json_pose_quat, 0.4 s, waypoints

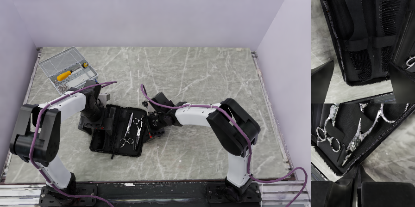R 220 28 17, 0 61 -80, 34 -75 -57, 0. L 252 212 26, 7 -18 -98, -15 -97 17, 88. Camera -167 25 960, 51 -4 -86, -2 -100 4
{"right": {"position": [0.220, 0.028, 0.017], "rotation": [0.315, -0.933, -0.166, -0.056], "gripper": 0.000}, "left": {"position": [0.252, 0.212, 0.026], "rotation": [0.089, 0.993, -0.072, 0.040], "gripper": 0.088}}

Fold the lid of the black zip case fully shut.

{"right": {"position": [0.218, 0.027, 0.012], "rotation": [0.311, -0.935, -0.163, -0.053]}, "left": {"position": [0.246, 0.211, 0.016], "rotation": [0.091, 0.992, -0.076, 0.035]}}
